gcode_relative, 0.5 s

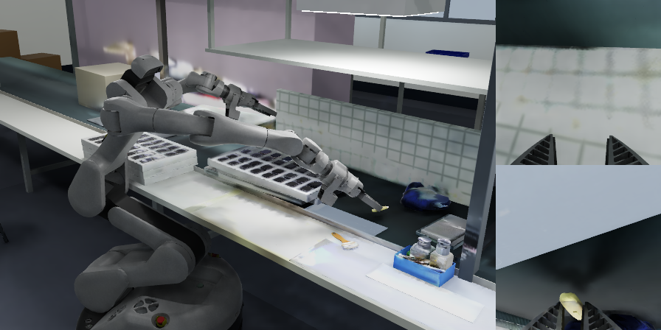R 834 79 64, 67 41 -62, -51 86 0, 15. L 298 560 228, 67 58 -46, -72 67 -20, 43. Camera 974 -1606 810, -32 88 -34, 94 34 0

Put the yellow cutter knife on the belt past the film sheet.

T1 G91 G1 X-0.6 Y0.3 Z-9.2 A0.0 B0.0 C0.0 S9.2
T2 G91 G1 X0.0 Y0.0 Z0.0 A0.0 B0.0 C0.0 S43.2
